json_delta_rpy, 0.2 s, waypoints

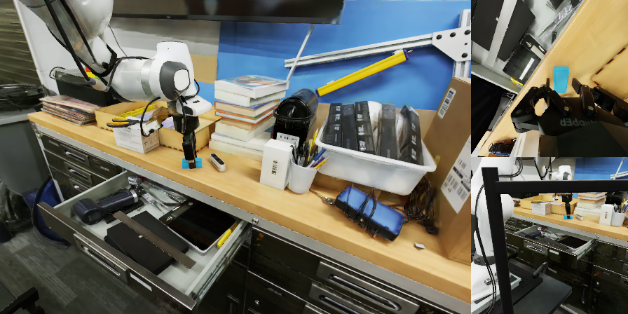R 672 72 360, 6 -9 -99, 79 61 0, 56. Camera 176 -376 732, 76 45 -47, 53 -85 5

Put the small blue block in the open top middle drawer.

{"arm": {"position": {"x": -0.1, "y": -0.2, "z": 0.3}, "rotation": {"roll": 0.3, "pitch": -0.2, "yaw": 0.0}}}
